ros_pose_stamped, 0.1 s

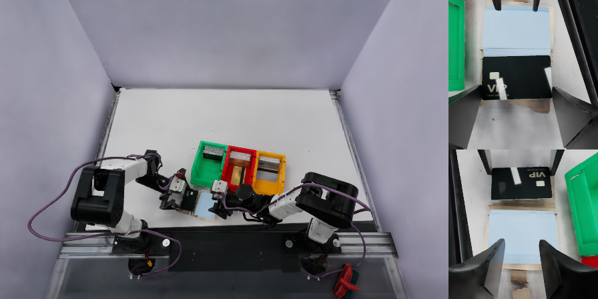R 138 55 46, 23 89 -40, 97 -25 0, 41. L 164 165 45, -20 -81 -55, -97 23 1, 85. Camera -169 17 957, 52 -1 -86, 0 -100 1
right_pose: {position: {x: 0.1384, y: 0.0553, z: 0.0465}, orientation: {x: -0.659, y: -0.513, z: -0.435, w: 0.337}}
right_gripper: {position: 0.0408}
left_pose: {position: {x: 0.1639, y: 0.1654, z: 0.0447}, orientation: {x: 0.547, y: -0.690, z: 0.291, w: 0.373}}
left_gripper: {position: 0.0848}

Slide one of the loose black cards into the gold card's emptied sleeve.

right_pose: {position: {x: 0.1376, y: 0.0545, z: 0.0430}, orientation: {x: -0.660, y: -0.512, z: -0.434, w: 0.338}}
right_gripper: {position: 0.0419}
left_pose: {position: {x: 0.1638, y: 0.1628, z: 0.0430}, orientation: {x: 0.547, y: -0.690, z: 0.292, w: 0.373}}
left_gripper: {position: 0.0802}
